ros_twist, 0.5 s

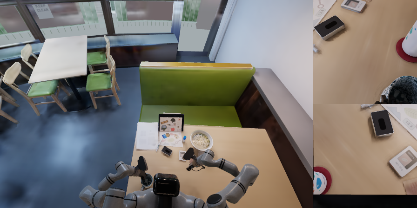R 295 -209 115, 11 14 -98, 76 -64 0, 33. L 223 127 83, 15 -39 -91, -94 -34 -1, 6. Camera -73 56 1288, 65 2 -76, 6 -100 2

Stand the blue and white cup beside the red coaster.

right_twist: {linear: {x: 0.000, y: 0.000, z: 0.000}, angular: {x: 0.00, y: 0.00, z: 0.00}}
right_gripper: {position: 0.034}
left_twist: {linear: {x: 0.000, y: -0.001, z: 0.001}, angular: {x: 0.00, y: 0.01, z: 0.01}}
left_gripper: {position: 0.028}
